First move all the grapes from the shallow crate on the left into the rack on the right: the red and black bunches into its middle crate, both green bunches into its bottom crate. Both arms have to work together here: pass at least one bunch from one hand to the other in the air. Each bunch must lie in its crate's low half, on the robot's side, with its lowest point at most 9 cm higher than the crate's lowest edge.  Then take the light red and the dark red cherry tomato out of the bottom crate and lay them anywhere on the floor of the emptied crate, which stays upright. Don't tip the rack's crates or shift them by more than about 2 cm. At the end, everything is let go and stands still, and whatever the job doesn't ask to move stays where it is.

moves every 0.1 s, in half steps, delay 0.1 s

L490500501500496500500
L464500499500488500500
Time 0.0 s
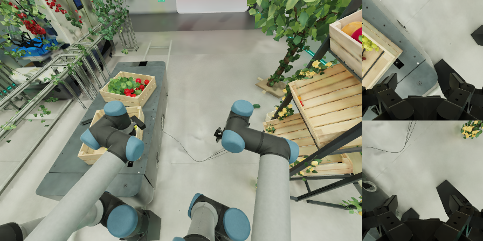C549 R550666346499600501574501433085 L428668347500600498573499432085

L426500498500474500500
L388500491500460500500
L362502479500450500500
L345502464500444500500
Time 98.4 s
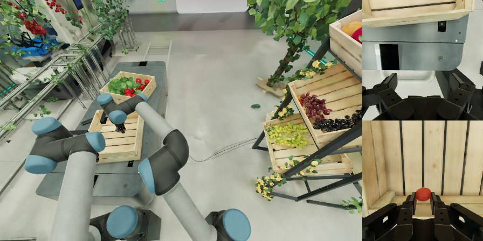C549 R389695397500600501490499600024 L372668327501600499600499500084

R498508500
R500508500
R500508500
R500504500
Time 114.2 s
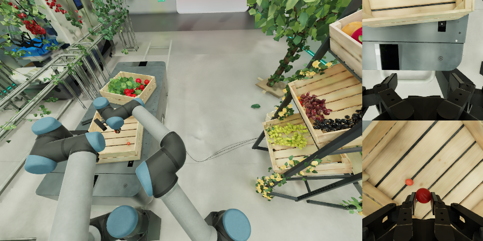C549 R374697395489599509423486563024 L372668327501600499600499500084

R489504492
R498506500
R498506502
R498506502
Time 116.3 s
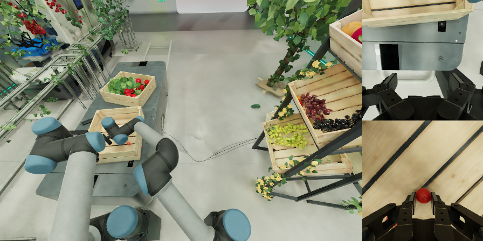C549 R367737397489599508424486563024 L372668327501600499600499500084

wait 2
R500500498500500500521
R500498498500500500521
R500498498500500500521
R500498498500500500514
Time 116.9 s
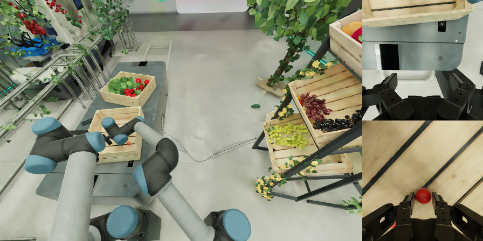C549 R367738397489599508424486563044 L372668327501600499600499500084

hold
hold
R500494502
R500494502
R500496502
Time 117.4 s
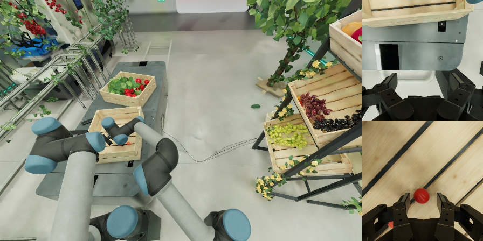C549 R368738397489599508423486563045 L372668327501600499600499500084

hold
hold
R502446500
R513330494
R529226482
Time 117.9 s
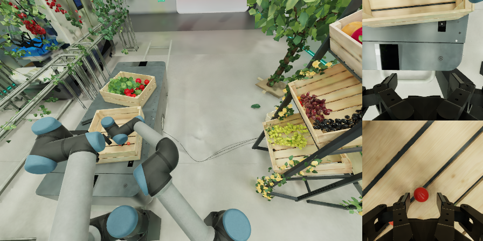C549 R368728397489599508423486563045 L372668327501600499600499500084

R527290483
R523354483
R511446493
R508458497
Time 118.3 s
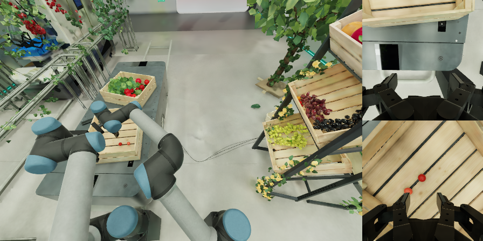C549 R372696393489599508424486563045 L372668327501600499600499500084

hold
hold
hold
hold
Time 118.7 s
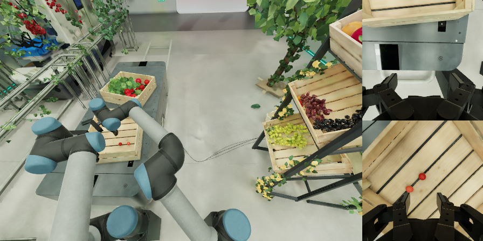C549 R372695393489599508424486563045 L372668327501600499600499500084

hold
hold
hold
hold
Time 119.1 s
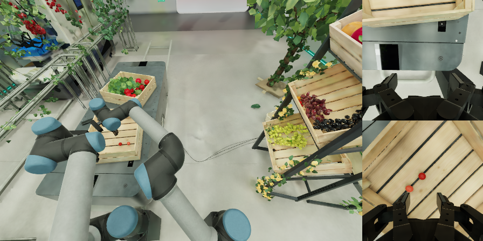C549 R372695394489599508424486563045 L372668327501600499600499500084

hold
hold
hold
hold
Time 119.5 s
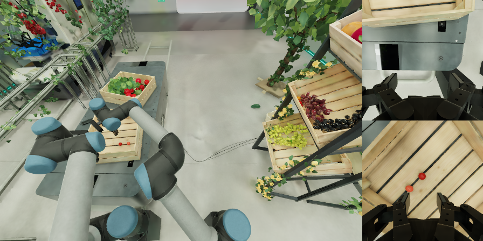C549 R372695394489599508424486563045 L372668327501600499600499500084

done
